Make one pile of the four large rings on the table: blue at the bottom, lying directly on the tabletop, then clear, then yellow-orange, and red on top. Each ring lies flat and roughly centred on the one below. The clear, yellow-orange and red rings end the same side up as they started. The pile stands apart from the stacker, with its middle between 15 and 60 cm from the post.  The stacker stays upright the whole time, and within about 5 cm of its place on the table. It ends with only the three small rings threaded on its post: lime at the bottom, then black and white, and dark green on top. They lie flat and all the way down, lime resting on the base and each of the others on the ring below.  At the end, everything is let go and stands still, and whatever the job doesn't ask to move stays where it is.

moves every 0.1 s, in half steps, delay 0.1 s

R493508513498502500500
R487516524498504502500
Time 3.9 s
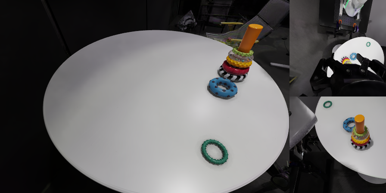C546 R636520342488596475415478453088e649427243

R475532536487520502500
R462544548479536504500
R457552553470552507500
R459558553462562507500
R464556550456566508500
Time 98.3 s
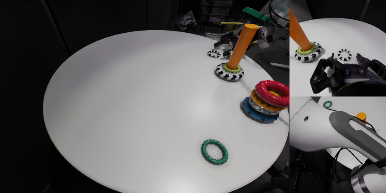C546 R583587405413548490489501599088e635485314

R484522499503504494500
R494518501503504494500
R499514504503504494500
R499514504503504494500
R499512504503502494460
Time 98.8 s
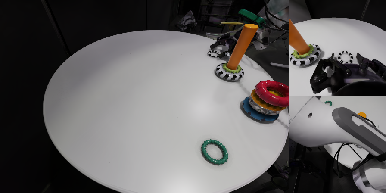C546 R581588405413548490490501599088e633485314

R499512504503502494460
R498510502503502496460
R498508500503500496470
R498504498502500498481
R500504498502500498484
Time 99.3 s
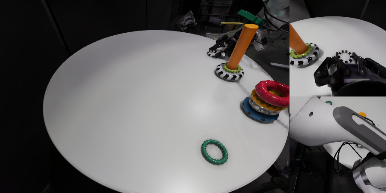C546 R581589405414550492491501600061e633485314

R502504498500500498484
R502504498500500498484
R502504498
R502504498
R502504498
R502504498
R502504498
R502504498
R502504498
R502504498
R502504498
R502504498
R502504498
R502504498
R502504498
R502504498
R502504498
R502504498
R502504498
R504490491
R507478483
R508440479
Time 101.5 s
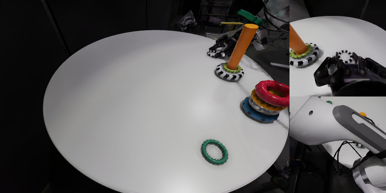C546 R581589405414550492491500600061e633482313

R506404479
R502352480
R496310479
R496286469
R494278456495500505490
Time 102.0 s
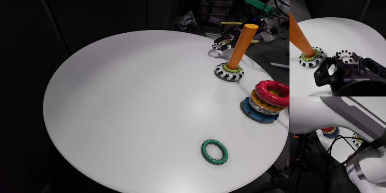C546 R583572403415553493491497600061e633470307

R495284432493500507490
R496296414491500506490
R494330393491500506490
R493358378491500506490
R489406364491500506490
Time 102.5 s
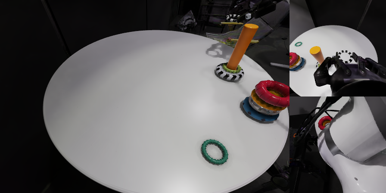C546 R583542393415553494490497599061e634450292

R490442358491500506490
R492470370493502505490
R495486385
R496486412
R498480435
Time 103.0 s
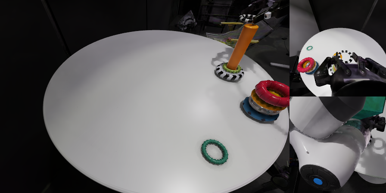C546 R582540370415552491490501600061e636438278

R497472463
R495466485
R494464499
R493464507
R492466509
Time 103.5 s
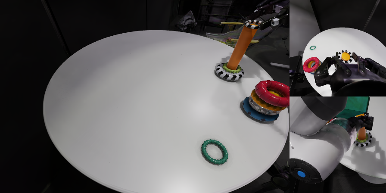C546 R583541365415552492491501600061e638436273

R492466509
R492470509
R493476507
R493484505
R493492503
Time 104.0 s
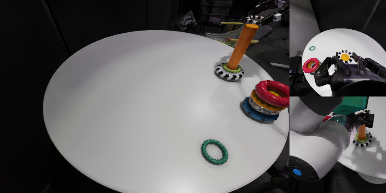C546 R583537365414551493491498600061e638435272

R495496503
R496498501
hold
hold
R499504504
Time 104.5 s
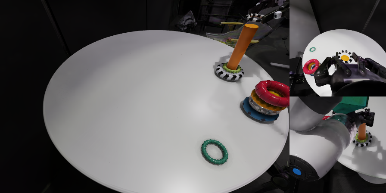C546 R582536365414550492491500600061e638435272

R501504504
R501506504
R502504502
hold
hold
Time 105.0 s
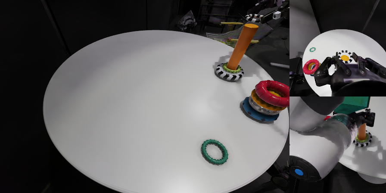C546 R582537366414550492491500600061e638435272

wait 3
R499508506
R496516511
R496526511
R496534511
R494540509
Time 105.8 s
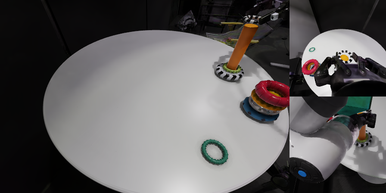C546 R582539367414550492492501600061e637436274

R494542511
R491554513
R489568516
R491586515506496499490
R491602515506498499490
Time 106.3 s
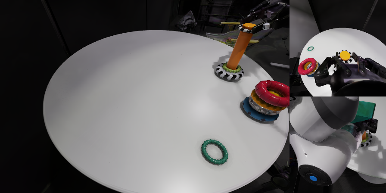C546 R581548368413549491492503600061e635440280

R496612511506498499490
R498616510507498497490
R501616506507498497490
R503612505507500497490
R504596501507500497490
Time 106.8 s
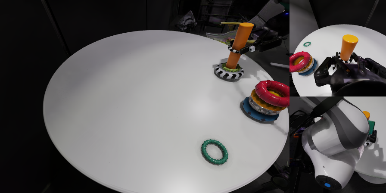C546 R580567368413548490491504600061e632448290

R507580497507500495490
R509560494509500496490
R510544492509500496490
R507528495509500496490
R505518497509500496490
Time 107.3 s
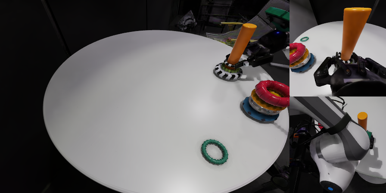C546 R581577366413548490491504600061e631453295

R502512498507500495490
R502510498507500495490
R502510498507500495527
R502510498507500495527
R503508496507500495527
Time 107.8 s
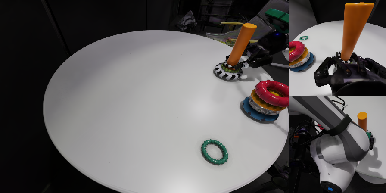C546 R581578366413549491491502600071e631454296

R503504494505500497517
R503500494502500498508
R501496494
R501494496
R500492498
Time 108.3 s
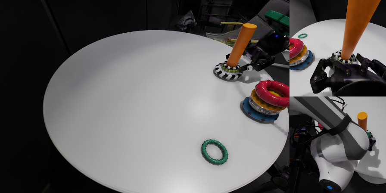C546 R582580366414550492491500600088e631453296

R500492498
R500494498
hold
hold
hold
